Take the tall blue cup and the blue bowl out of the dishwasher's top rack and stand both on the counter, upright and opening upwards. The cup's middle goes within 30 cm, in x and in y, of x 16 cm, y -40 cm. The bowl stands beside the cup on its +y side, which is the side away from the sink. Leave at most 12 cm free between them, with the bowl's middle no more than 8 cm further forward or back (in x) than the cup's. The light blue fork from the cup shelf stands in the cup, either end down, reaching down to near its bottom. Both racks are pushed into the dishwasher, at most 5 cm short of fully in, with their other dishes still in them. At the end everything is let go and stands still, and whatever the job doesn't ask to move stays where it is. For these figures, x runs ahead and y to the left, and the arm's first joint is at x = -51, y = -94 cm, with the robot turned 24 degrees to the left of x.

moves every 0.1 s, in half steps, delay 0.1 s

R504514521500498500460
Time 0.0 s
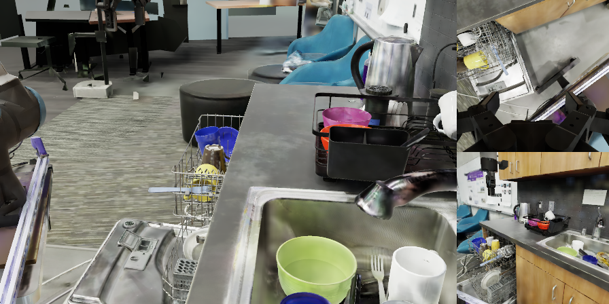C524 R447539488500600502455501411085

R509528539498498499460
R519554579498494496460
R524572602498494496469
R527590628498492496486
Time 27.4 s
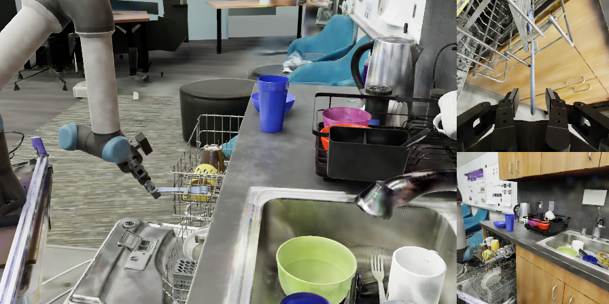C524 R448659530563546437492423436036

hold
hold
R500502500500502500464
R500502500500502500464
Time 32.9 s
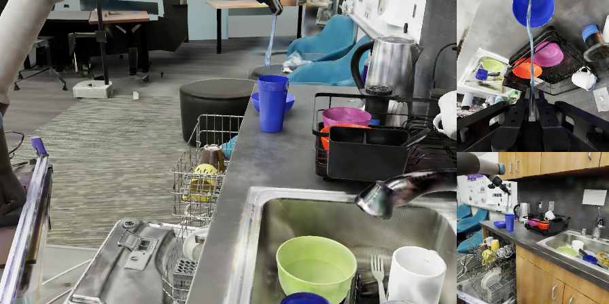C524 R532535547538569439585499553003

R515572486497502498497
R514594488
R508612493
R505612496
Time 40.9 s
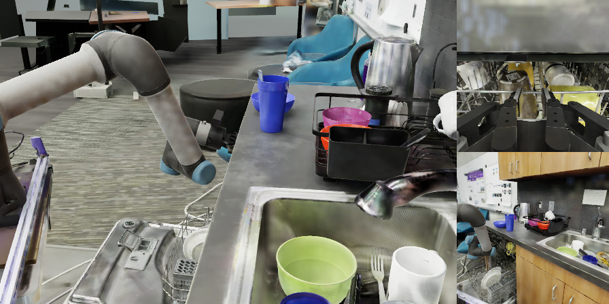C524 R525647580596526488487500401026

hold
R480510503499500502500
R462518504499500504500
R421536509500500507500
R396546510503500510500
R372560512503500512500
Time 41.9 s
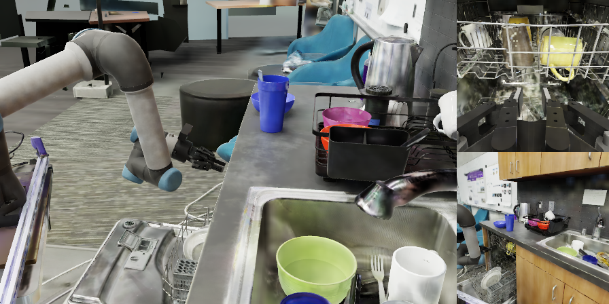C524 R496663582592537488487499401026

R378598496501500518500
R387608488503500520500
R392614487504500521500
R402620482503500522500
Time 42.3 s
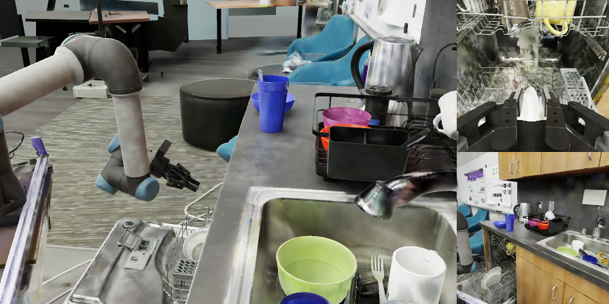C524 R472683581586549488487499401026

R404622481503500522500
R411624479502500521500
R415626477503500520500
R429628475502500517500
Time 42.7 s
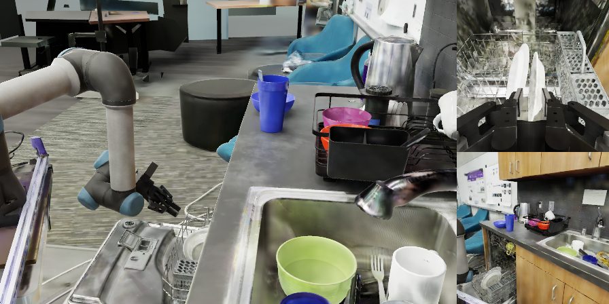C524 R455705577579561489487499401026

R440628473503500512500
R458622473502500507500
R465616474
R480586480
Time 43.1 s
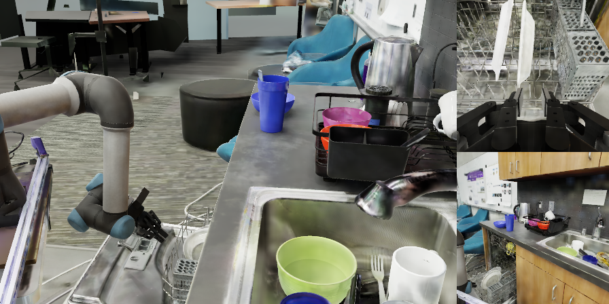C524 R445728571574566490487499401026

R487560488
R495526496
R497510500
hold
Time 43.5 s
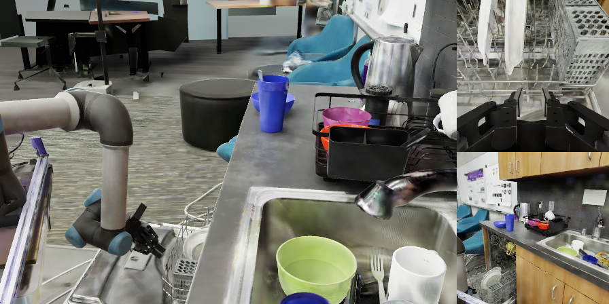C524 R443739568574567490487499401026

R499498504
R499498504
R499498504
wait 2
R516502499
R531504498
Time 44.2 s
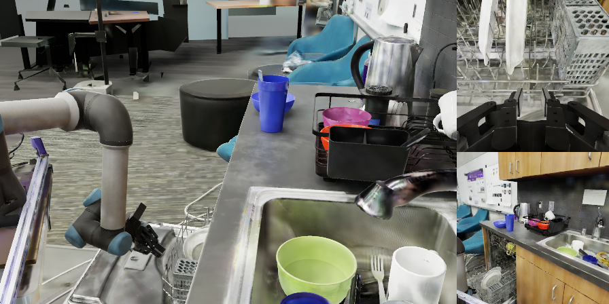C524 R443739569574566490487500401026

R538504496
R532502497
R532502494
R538502493
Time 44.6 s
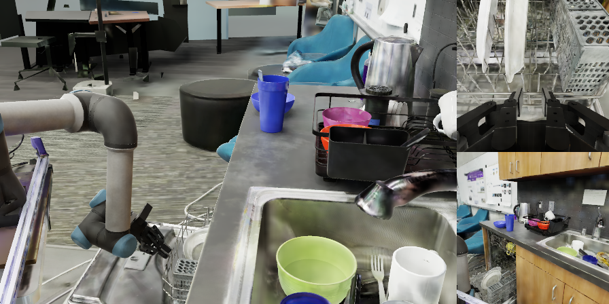C524 R449739568574566490487500401026

R560502490
R580502487
R602502484
R610502482
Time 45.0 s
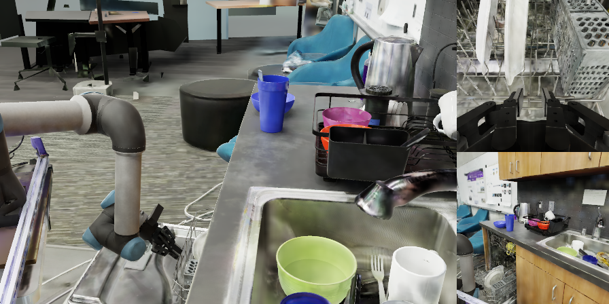C524 R460739567574566490487500401026

R617502480
R617502480
R617502480
R617504480
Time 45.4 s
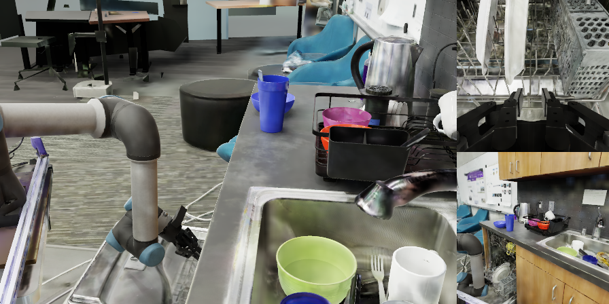C524 R481739564574566490487500401026

R617504480
R617504480
R606504482
R598504483
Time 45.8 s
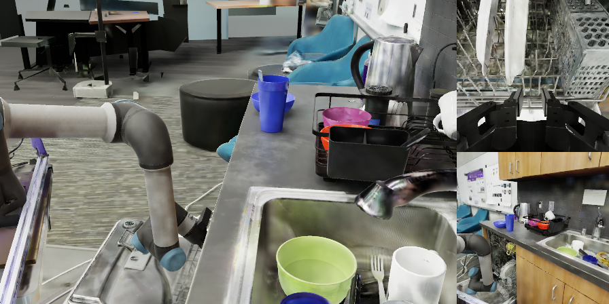C524 R502739561574566490487500401026

R570504487
R550504490
R522504494
R511504496
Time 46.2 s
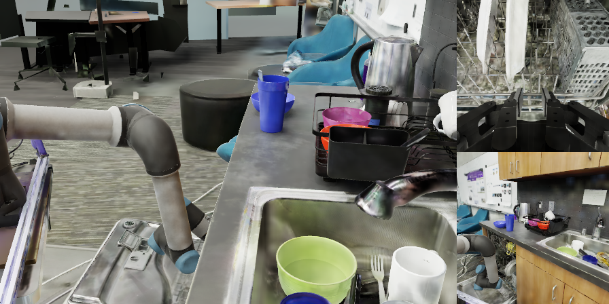C524 R514739559574566490487500401026

R500504497
R500504497
R500504497
R500504497
R500504497
R497504498
R497504498
R473498500500500503540
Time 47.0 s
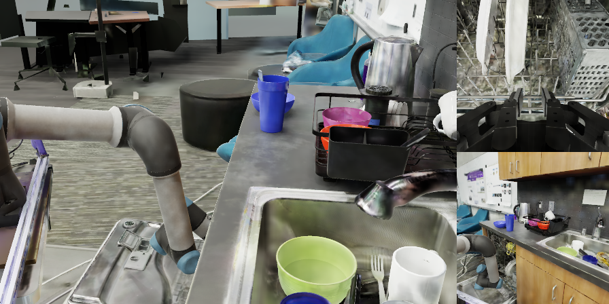C524 R515739559574566490487500401026

R449492505500500503540
R409468512500500500540
R388446519500500500540
R378422519501500498531
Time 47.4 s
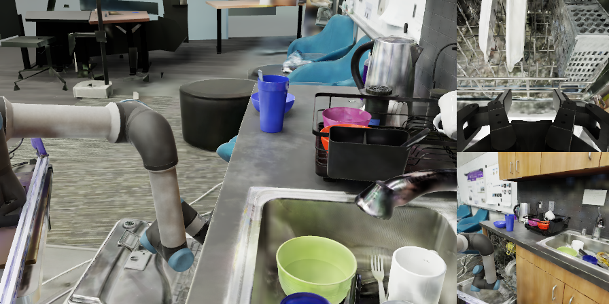C524 R504737559573567490487499401061

R387414521501500498518
R418426516501500498505
R442444514
R478470509
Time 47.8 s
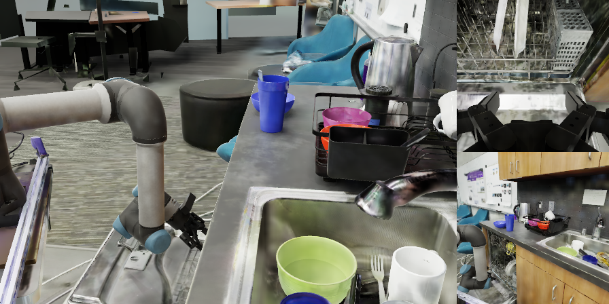C524 R485725562573568490487499401085

R492484507
R504492505
R502492504
R502492504
R502492504
R500494503
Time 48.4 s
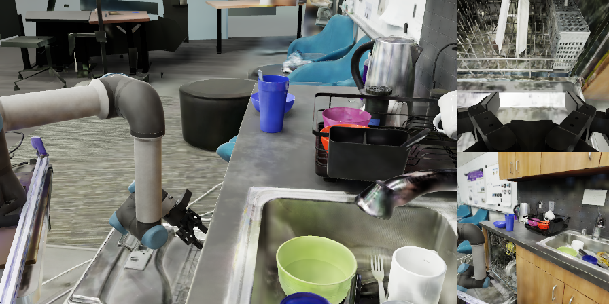C524 R483722563573567490487500401085

R502496501
hold
hold
hold
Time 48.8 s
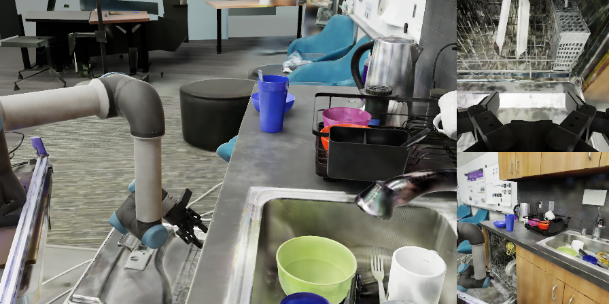C524 R483722563573567490487500401085

hold
hold
hold
hold
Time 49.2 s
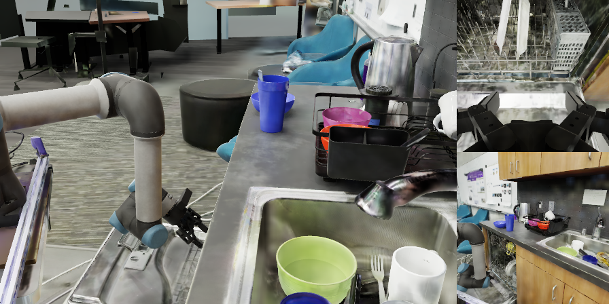C524 R483722563573567490487500401085

hold
hold
hold
hold
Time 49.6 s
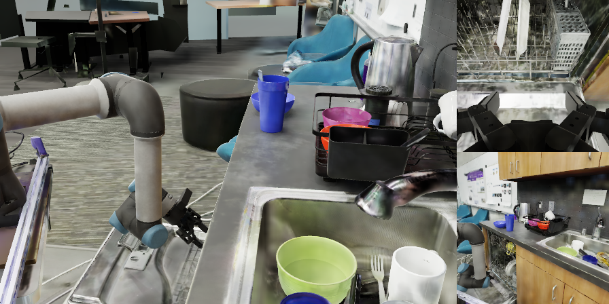C524 R483722563573567490487500401085

hold
hold
hold
hold
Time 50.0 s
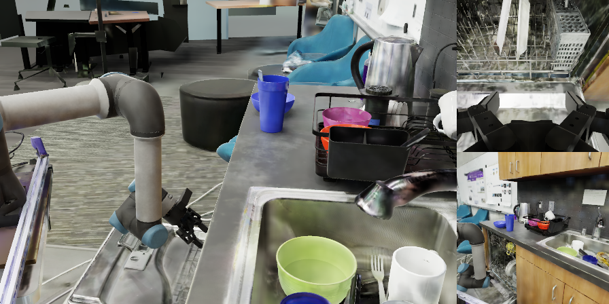C524 R483722563573567490487500401085

done
